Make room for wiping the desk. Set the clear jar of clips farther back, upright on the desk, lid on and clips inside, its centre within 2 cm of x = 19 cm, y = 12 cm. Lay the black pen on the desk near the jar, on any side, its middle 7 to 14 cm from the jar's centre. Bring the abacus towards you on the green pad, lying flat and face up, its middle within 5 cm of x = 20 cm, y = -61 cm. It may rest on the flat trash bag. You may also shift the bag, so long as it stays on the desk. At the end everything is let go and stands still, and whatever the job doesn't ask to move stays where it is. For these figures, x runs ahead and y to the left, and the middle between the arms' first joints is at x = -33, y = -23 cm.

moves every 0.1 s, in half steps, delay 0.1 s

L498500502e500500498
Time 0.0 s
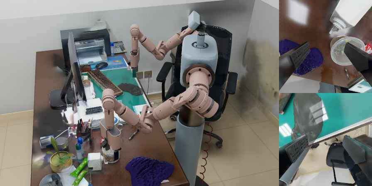C535 R497798745500600500516500599082e543764759 L468801541500600500443500582081e514767557

R504504501 L493498505500506502500e497500490
R504504501 L488494512502514502500e494500483
L484492516504520501500e490500473
L483490523505526503500e489502467
L486490526502528502500e489500463
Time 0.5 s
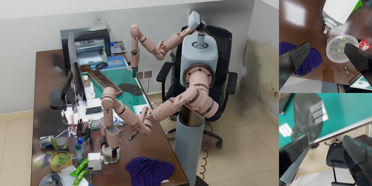C535 R497798745500600500516500599082e543764759 L466799545499600504454496589081e512767553

L494492527502532500500e486500460
L504494528501536496500e488498455
L514496526501536492500e485496454
L523498523499538490500e487496453
L533502516498538488500e489496453
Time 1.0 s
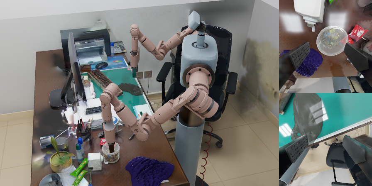C535 R497798745500600500516500599082e543764759 L467797554504600506483495598081e509766543

L542504508498538486500e490496455
L545506504496534484500e490494457
L546506498494530483500e491494463
L545506492494526483500e493494467
L539506490494520487500e496496472
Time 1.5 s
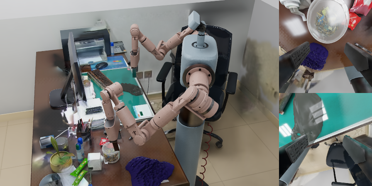C535 R497798745500600500516500599082e543764759 L478798555519598500511498599081e506765534

L529504490497516490500e497496478
L517504492497510492500e498498486
L507504495e499500494
L504502497
hold
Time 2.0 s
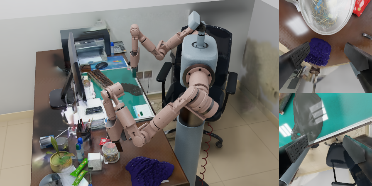C535 R497798745500600500516500599082e543764759 L482798554524597496518499598081e506765531

hold
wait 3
L504508501500492500460
L511516507500484500460
L513522508500490500465
L511524508502498500477e505504463
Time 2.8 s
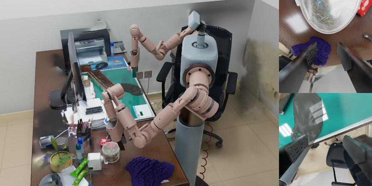C535 R497798745500600500516500599082e543764759 L484801554524597497512500599033e507766530

L507526505500500500490e501496449
L505526495
L502526498
L498526498e501496467
L490518499e491484465
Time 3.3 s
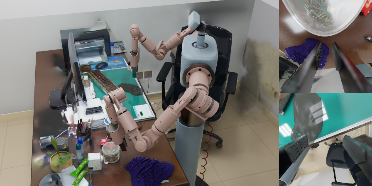C535 R497798745500600500516500599082e543764759 L484807556524597498512499599024e508766524

L482510499
L475504495500506500500
L475500491500512500500
L477498491500512500500e481470478
L475500491500514500500e481468477
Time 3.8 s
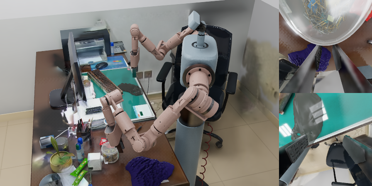C535 R497798745500600500516500599082e543764759 L479808555524597496518499598024e505762519

L474500490500516500500
L475498491500514500500
L475498493500514502500
L473500496498514502500
L473500496498514500500
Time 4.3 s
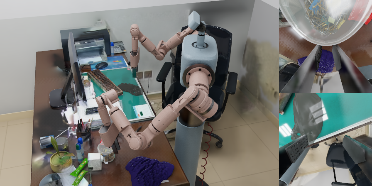C535 R497798745500600500516500599082e543764759 L473809553523597493533499595024e501756517

L473498496500514500500
L473498498500514500500
L474498500500514500500
L474500502500514500500
L474500502500514500500
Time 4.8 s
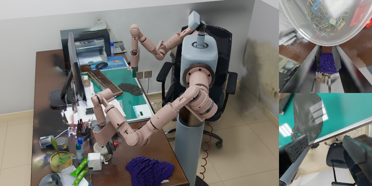C535 R497798745500600500516500599082e543764759 L466809552522597490545499589024e498751518

L474498504500512502500
L474498504500512502500
L492492499500508500510
L509484493500500500510
L525466519498486502500
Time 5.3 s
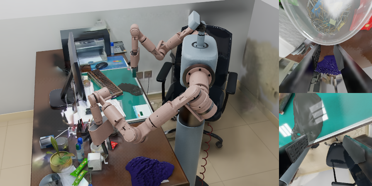C535 R497798745500600500516500599082e543764759 L463807552520597488553500585033e496748521

L535454548499472504500
L539450563501470506500
L539450563501468506500
L539450563499468506500
L539450563499470506500e491490538
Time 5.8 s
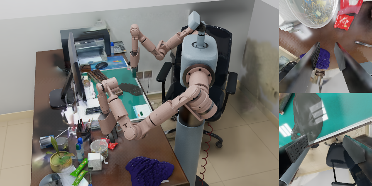C535 R497798745500600500516500599082e543764759 L473794566519598491523504597033e496749528

L524470539500486502500e492486513
L505490509
hold
hold
hold
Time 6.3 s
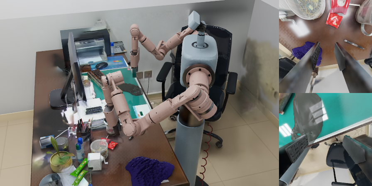C535 R497798745500600500516500599082e543764759 L476790571518598494517503599033e494748533

L516480524
L531460548
L521470537e490480518
L506490511e493486493
hold
hold
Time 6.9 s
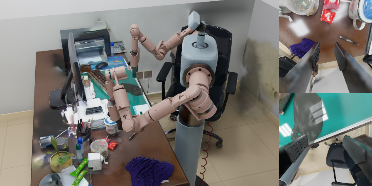C535 R497798745500600500516500599082e543764759 L480785577518598494517503598033e494746536

L500506502500496502500e502506502
L503520510497488505500e510518511
L509538519493480505500e518532524
L514552530491472507500e525544537
L520564540490462512500e537556547
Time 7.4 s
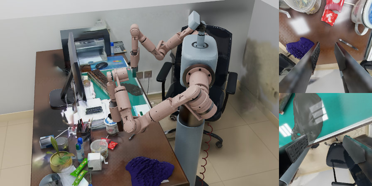C535 R497798745500600500516500599082e543764759 L481792580515598491501509600033e497752540

L527570547488456514500e546562554
L534570552490454516500e555564559
L541568559492450517500e563566562
L545560562497448519500e569560561
L547550564499448518500e573556562
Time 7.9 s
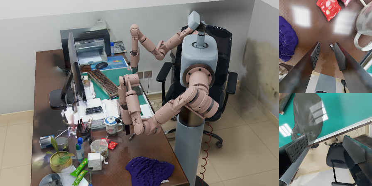C535 R497798745500600500516500599082e543764759 L488809593504599487453514587033e511766554

L549540560501448518500e575548558
L546530556504452516500e570538553
L542522551506458513500e565530545
L534512540506464511500e554522537
L527506531503472508500e540514529
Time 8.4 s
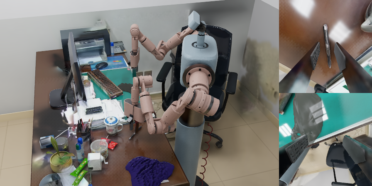C535 R497798745500600500516500599082e543764759 L498816607495599489419502559033e526776566

L517504520503484504500e525508519
L507502509e511504507
hold
hold
hold
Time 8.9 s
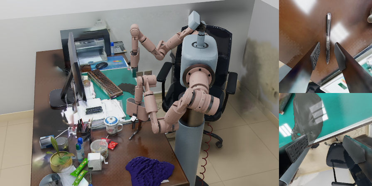C535 R497798745500600500516500599082e543764759 L500817609494599490416500554033e530778568

hold
L495510497
L493522495
L495528495
L497530496500498500500e490506475
L500520498e485502478
L497510496498500500491
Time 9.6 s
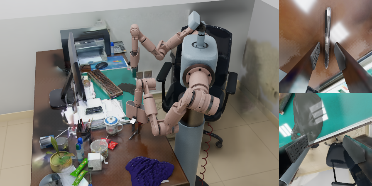C535 R497798745500600500516500599082e543764759 L500822609494599491415499552033e530779566

L498508498498500500491
L500506498500500500471
L500502498500500500474
L500500500500500500490
L500500500500500500490
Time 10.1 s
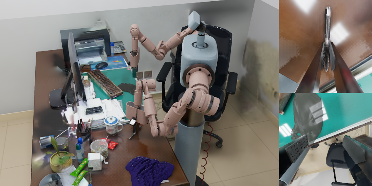C535 R497798745500600500516500599082e543764759 L499823609493599490415500552010e529779564

L500500500500500500490
L500496500
L500490500
L508468473e486498484
L517448447e484500474
L509468462
L501492490
hold
